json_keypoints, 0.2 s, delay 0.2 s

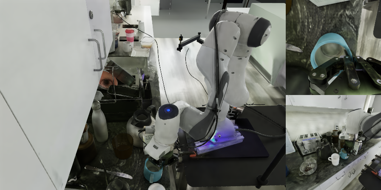R 331 308 214, 0 -1 -100, -100 1 0, 8. Camera 424 780 993, -1 -79 -62, -100 1 0
{"arm": {"points": [330.9, 308.7, 334.2, 345.1, 307.8, 214.2, 317.0, 308.0, 214.1]}}

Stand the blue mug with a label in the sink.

{"arm": {"points": [331.0, 308.6, 391.4, 341.2, 307.8, 271.4, 321.1, 307.9, 271.4]}}
